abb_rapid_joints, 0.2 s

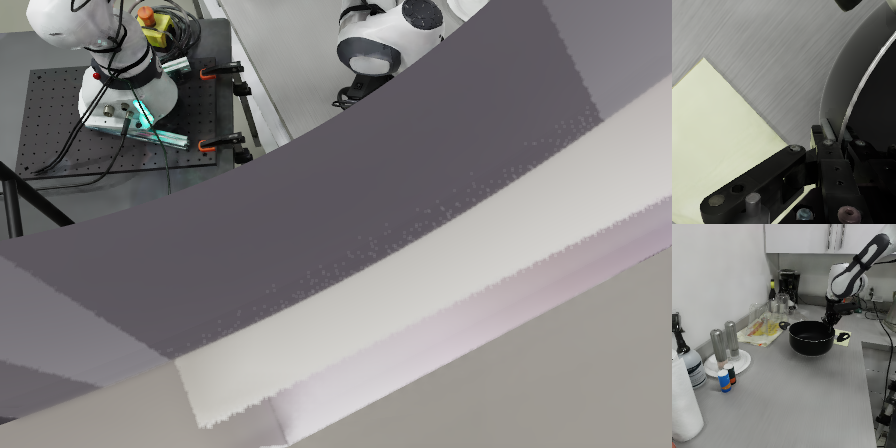R joints -22 27 5 -119 -6 147 15, 565 -162 118, 0 0 -100, 46 89 0, 4. Camera 366 -777 1100, 4 38 -92, 100 -9 0
MoveAbsJ [-21.8,26.7,5.4,-119.4,-5.9,146.7,15.4], vmax, fine, tool0;
g_MoveTo 4.1;

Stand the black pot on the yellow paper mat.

MoveAbsJ [-22.5,26.0,6.0,-119.3,-5.4,146.2,15.2], vmax, fine, tool0;
g_MoveTo 0.4;
